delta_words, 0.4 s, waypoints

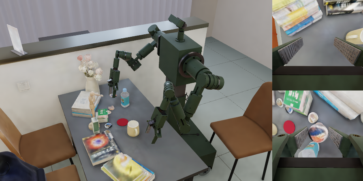R -195 1181 1661, -15 95 -27, -50 16 85, 59. L 86 1146 1140, -31 95 -11, -35 -1 94, 85. Camera 1302, 0 56 83, 100 0 0

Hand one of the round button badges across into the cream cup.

R right 42 up 55 near 58 tipnear 9 tipright 3 close 4
